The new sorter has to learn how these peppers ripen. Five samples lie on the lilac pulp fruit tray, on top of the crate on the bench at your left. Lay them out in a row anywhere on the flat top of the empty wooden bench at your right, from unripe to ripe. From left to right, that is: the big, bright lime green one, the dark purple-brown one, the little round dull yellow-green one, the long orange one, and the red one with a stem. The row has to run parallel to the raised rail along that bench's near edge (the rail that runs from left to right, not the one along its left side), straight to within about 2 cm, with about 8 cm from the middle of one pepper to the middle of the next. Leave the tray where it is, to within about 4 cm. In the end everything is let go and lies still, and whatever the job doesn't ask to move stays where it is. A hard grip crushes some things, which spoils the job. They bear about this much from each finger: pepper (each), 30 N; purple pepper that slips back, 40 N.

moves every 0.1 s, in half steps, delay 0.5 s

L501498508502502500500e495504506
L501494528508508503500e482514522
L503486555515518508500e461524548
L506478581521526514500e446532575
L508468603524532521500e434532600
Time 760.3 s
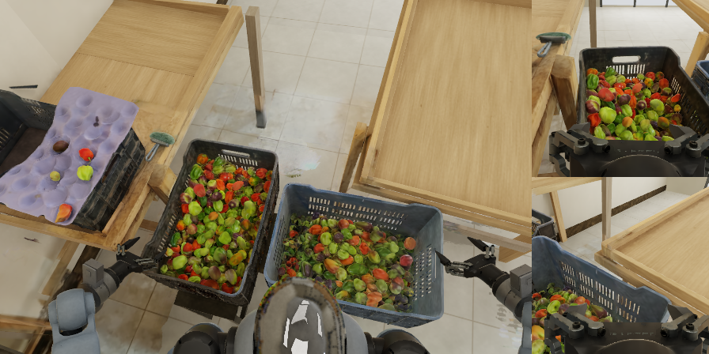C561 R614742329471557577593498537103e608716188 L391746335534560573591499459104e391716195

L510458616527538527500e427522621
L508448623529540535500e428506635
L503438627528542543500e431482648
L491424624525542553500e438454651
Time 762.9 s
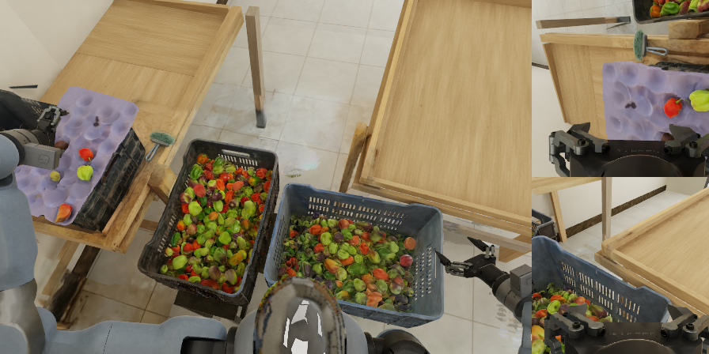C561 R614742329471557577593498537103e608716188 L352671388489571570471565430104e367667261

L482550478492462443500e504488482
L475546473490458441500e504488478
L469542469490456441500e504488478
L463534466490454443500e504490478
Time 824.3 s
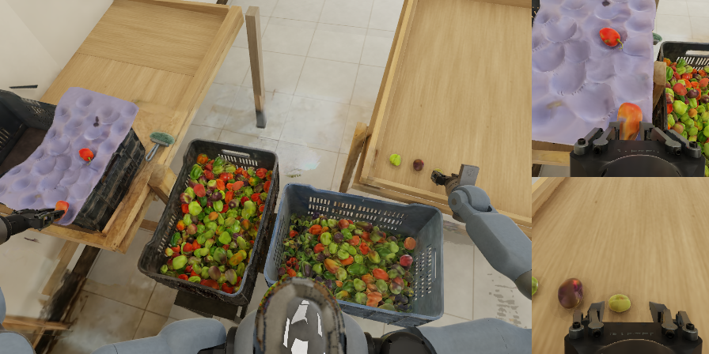C561 R639774405518569570597500476059e640693268 L334705346512581558598501479026e390633239

R495488491 L506490497
R496496498
hold
hold
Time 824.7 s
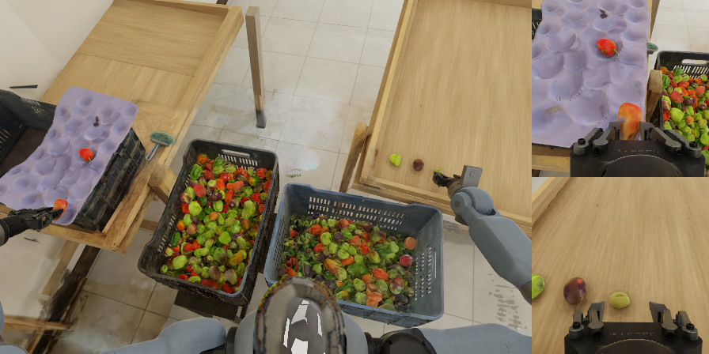C561 R638769401518569570597500476059e641692264 L337700345512577563598501479026e392632235

hold
hold
hold
hold
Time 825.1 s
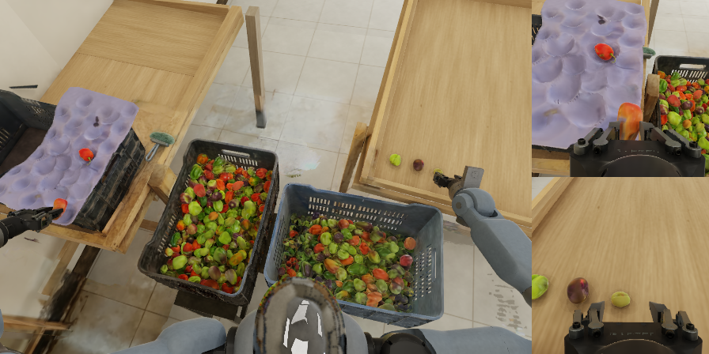C561 R637768400517569570597500476059e641692262 L338699345513576563598501479026e393632234

L502500504500502502500e500500502
L510500517499506508500e501496506
L522498536498514518500e502492516
L539496556497524526500e505488527
L553494574497532532500e505486535
L571496590498538536500e506484543
L592494604500546540500e509482549
L615496612502554542500e508482555
L641498621506560545500e510484561
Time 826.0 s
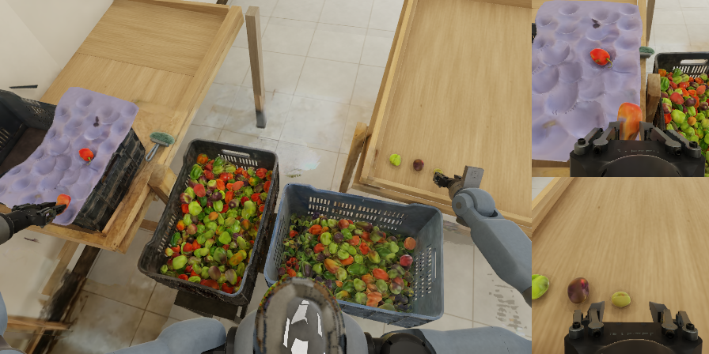C561 R637768400517569570597500476059e641692262 L341698351509578562595512470026e394630237

L669502622508564543500e509486565
L699508617510570541500e511488569
L727512605512578537500e511492573
L751518582515582532500e510496575
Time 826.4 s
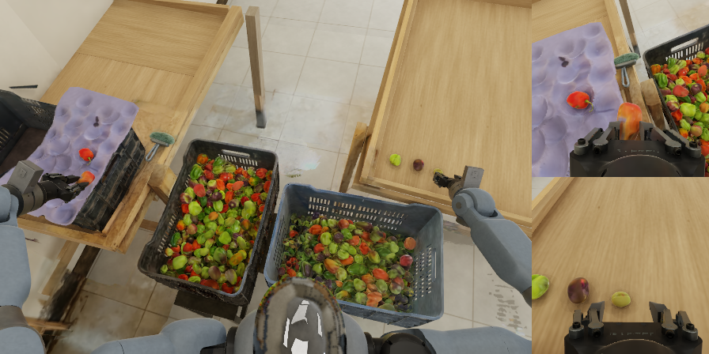C561 R637768400517569570597500476059e641692262 L362697375505580560568541440026e395627248

L768524555515582526500e513500574
L781528523516584520500e513504574
L785530489516584516500e511508573
L774530455515582510500e511512569
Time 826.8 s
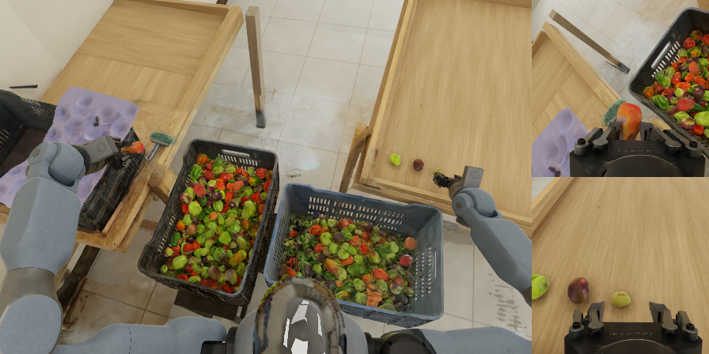C561 R637768400517569570597500476059e641692262 L403697398514576563515561422026e398625261

L759526426512580503500e511514567
L733522405510574501500e510516563
L702514394510568497500e508516555
L670510389509560495500e507516547
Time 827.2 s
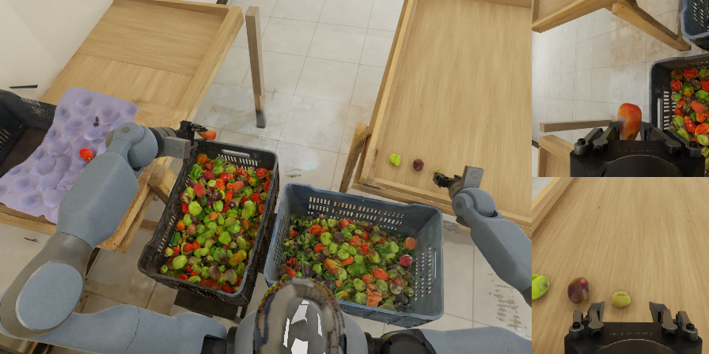C561 R637768400517569570597500476059e641692262 L452701402536572559467569435026e400625274

L634508393507550495500e506516541
L604502406505542494500e505514533
L572500429502530496500e504512524
L540500460502516498500e503506514
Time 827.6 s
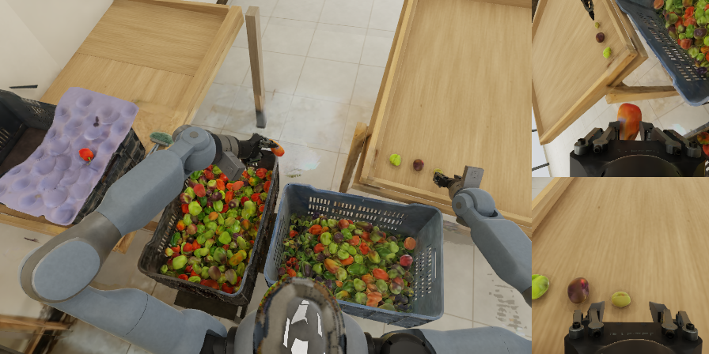C561 R637768400517569570597500476059e641692262 L501704384562568538439573468026e402628286

L516500484502506498500e501502506
L504500496
hold
hold
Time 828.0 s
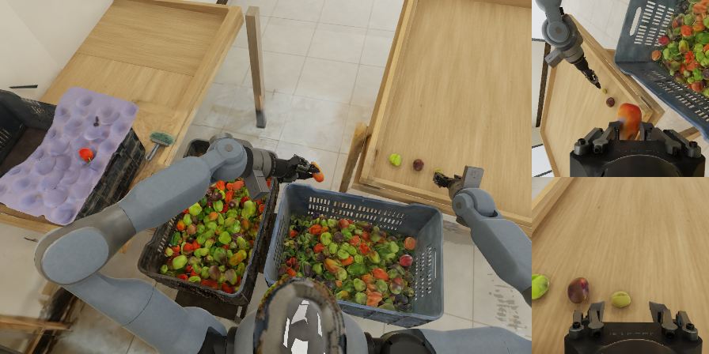C561 R637768400517569570597500476059e641692262 L522705366573565520435576490026e403630293

hold
R492496499500498502500e500498498
R470482497503492506500e501498486
R436464494509484513500e503496468
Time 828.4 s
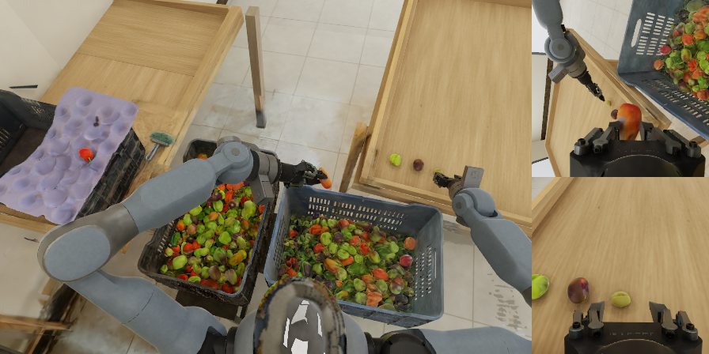C561 R637768400517569570597500476059e641692261 L524705364574564519436576492026e403631294

R401448486514476522500e503498454
R367430478519470528500e502504442
R339416466521464532500e500514436
R312402453524458537500e497526435
R291386439528454541500e494542437
R279376423530450543500e492560445
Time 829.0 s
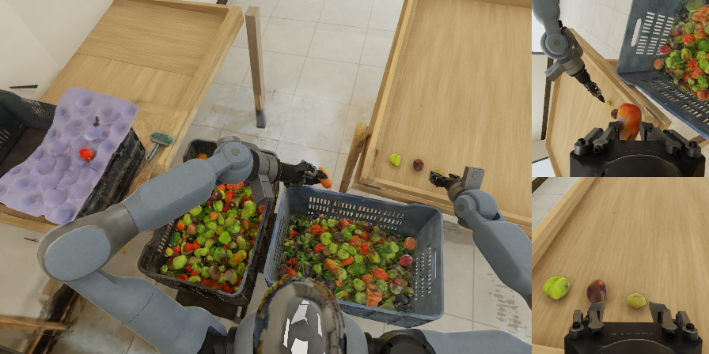C561 R626761399503566575599510487059e641692256 L524705364574564519436576492026e403631294

R280362409530448541500e488566459
R297360397530450539500e487566471
R320368391529452535500e486564482
R354388397525458529500e487558493
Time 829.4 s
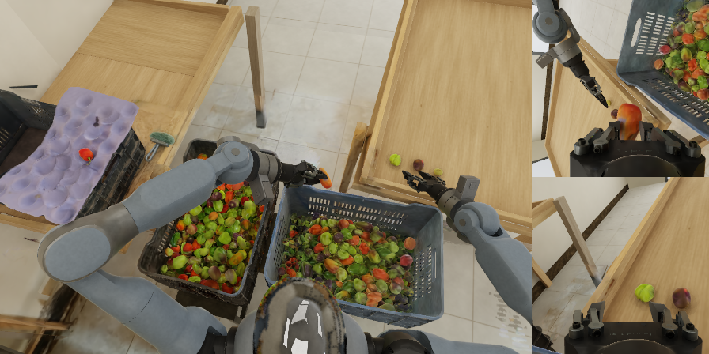C561 R584739387460545580589539523059e641699243 L524705364574564519436576492026e403631294

R392412413520468522500e490544499
R435446443513480513500e494526499
R474478477506492505500e498510502
R494496495
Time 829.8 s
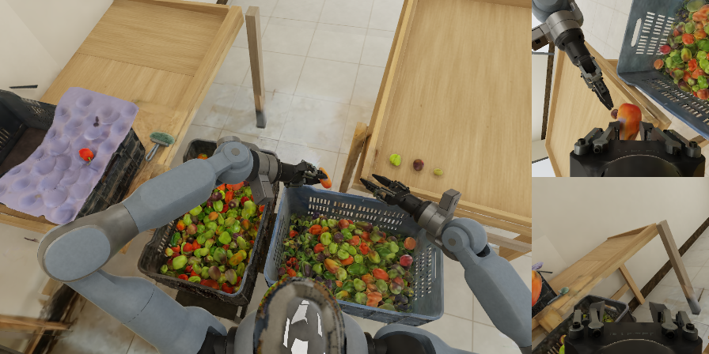C561 R545713367426514566562551559059e638710236 L524705364574564519436576492026e403631294

hold
hold
hold
R491502507500500500495
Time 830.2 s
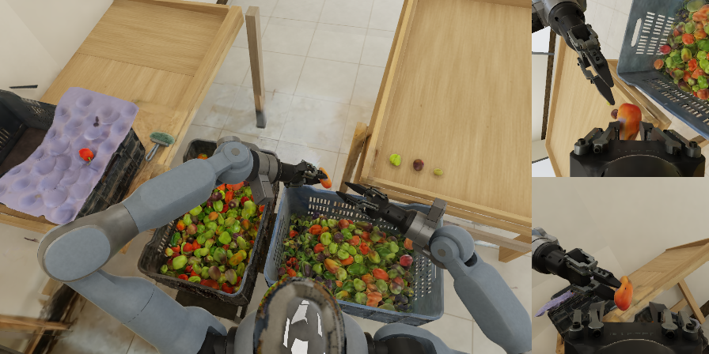C561 R534703357418504557550550570059e637716236 L524705364574564519436576492026e403631294

R483502512500500500495
R480504514500500500490
R483504512500500500493
R485504513498500500495
R487502513 Le491512507
R489502511500500498495 Le489514509
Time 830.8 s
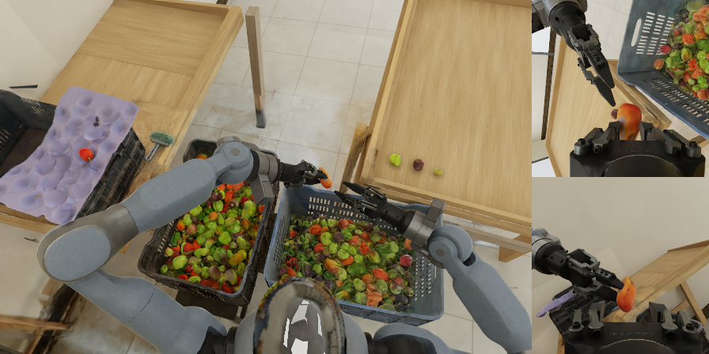C561 R532703359418503557550550570055e638713238 L524705364574564519436576492026e403631294

R491502511
R491502511
R493502509
R493502507
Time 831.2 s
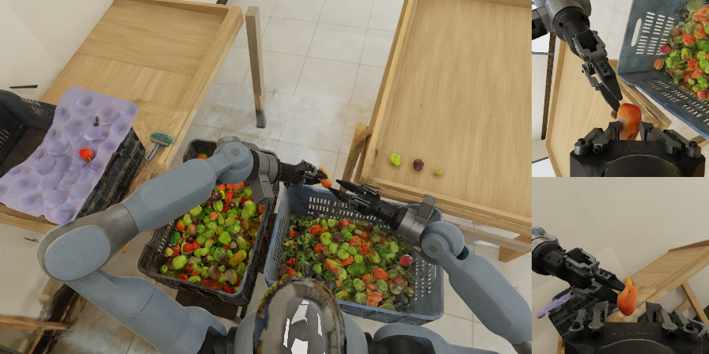C561 R528704361418503556550551570049e640705243 L524705364574564519436576493026e403631294

R495502508
R495502508
R493502507 Le491512507
R493502507 Le489514509
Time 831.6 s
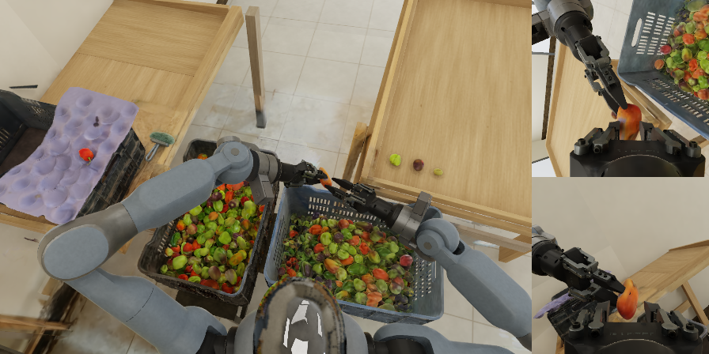C561 R526704362417504556550550570045e641699247 L525705364574564519436576492026e402632295

R493504505
R493504507500500500495
R493504507500500500495
R493504507498500500490
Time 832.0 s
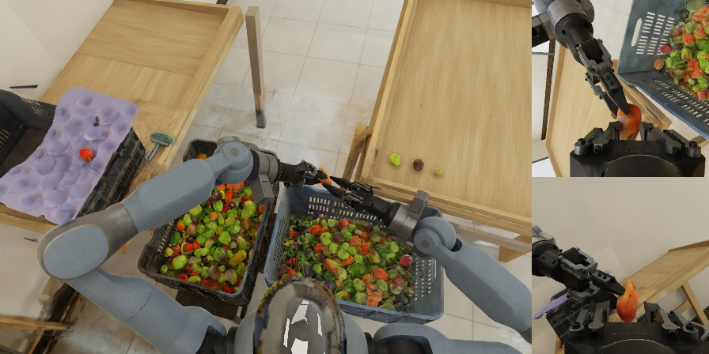C561 R525703363418503557551550570045e642693250 L524705364574564519436576493026e401633295

R493504505498500500490
R498502504500500500490
R500500504500500500490
R502500502500500500490
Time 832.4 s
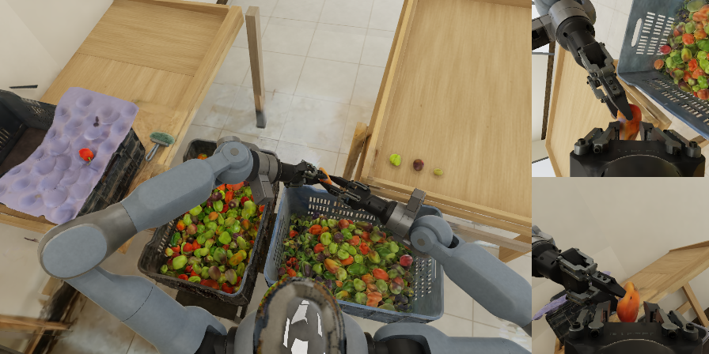C561 R523704364418503557550550570042e641687253 L524705364574564519436576492026e400634296

R500498502502500500490
R500498500502500500490
R500498500500500500490
R500498500500500500490
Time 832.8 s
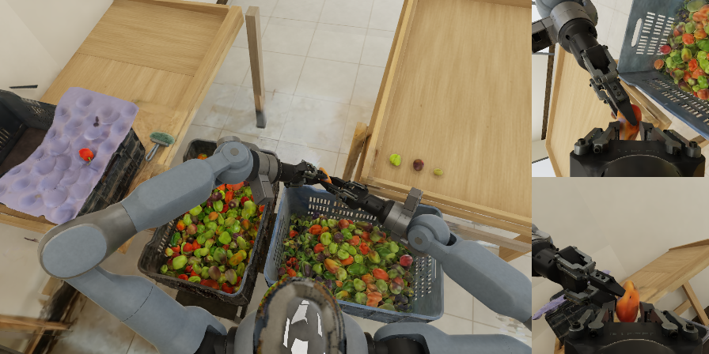C561 R522704365418504557550551570028e641684255 L524705364574564519436576493026e400634296

R500498500500500500495
R500498502500500500495
R500498500500500500495 L500500500498500500540
R500500500500500500505 L500500500498500500540
